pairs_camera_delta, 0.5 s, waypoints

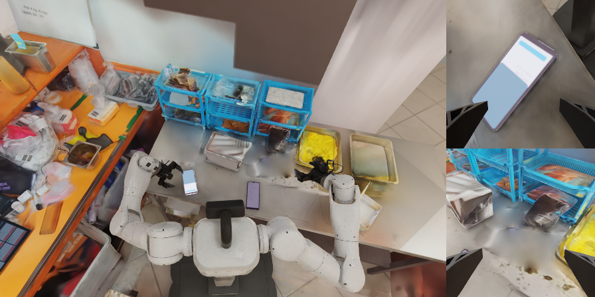R 401 97 1198, -36 -30 89, 90 -36 24, 89. L -260 176 1381, 54 45 71, -54 83 -12, 90. Camera 1314, 1 -55 -84

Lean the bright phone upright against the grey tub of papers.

L: position x=+42 y=-11 z=+12 rotation rx=-0.9 ry=+0.6 rz=+33.4
